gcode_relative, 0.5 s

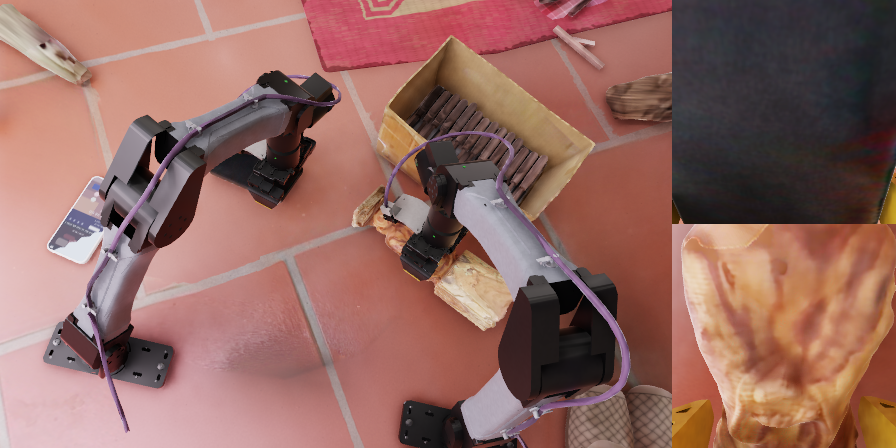R 287 -194 60, -9 -11 -99, 88 -46 -3, 70. L 375 102 29, -7 1 -100, 96 -26 -7, 89. Camera -2 0 857, 35 -2 -93, 21 -97 10

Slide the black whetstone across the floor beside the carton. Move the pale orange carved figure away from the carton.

T1 G91 G1 X-22.6 Y-51.0 Z2.6 A0.3 B0.2 C4.8 S59.0
T2 G91 G1 X-31.0 Y-31.8 Z-2.2 A-0.1 B0.3 C-21.2 S78.1
